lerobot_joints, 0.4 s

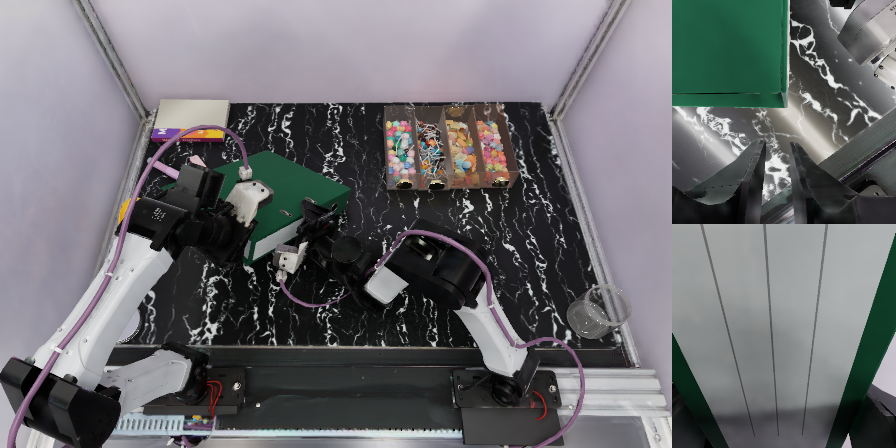R joints 56 128 52 75 8 -65, 347 107 93, 67 74 -2, 33 -27 90, 68. L joints -21 63 63 -62 10 18, 208 210 194, 38 -32 -87, -66 -75 -1, 15. Camera -176 9 949, 51 2 -86, 1 -100 -2
{"right_j1.pos": 55.6, "right_j2.pos": 128.3, "right_j3.pos": 51.6, "right_j4.pos": 74.8, "right_j5.pos": 8.2, "right_j6.pos": -64.6, "right_grip.pos": 78, "left_j1.pos": -21.1, "left_j2.pos": 62.7, "left_j3.pos": 62.9, "left_j4.pos": -62.1, "left_j5.pos": 10.1, "left_j6.pos": 18.2, "left_grip.pos": 18}

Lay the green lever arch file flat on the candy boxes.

{"right_j1.pos": 55.8, "right_j2.pos": 123.7, "right_j3.pos": 51.3, "right_j4.pos": 70.9, "right_j5.pos": 9.3, "right_j6.pos": -71.3, "right_grip.pos": 31, "left_j1.pos": -9.2, "left_j2.pos": 58.9, "left_j3.pos": 71.4, "left_j4.pos": -75.8, "left_j5.pos": 14.4, "left_j6.pos": 25.0, "left_grip.pos": 19}
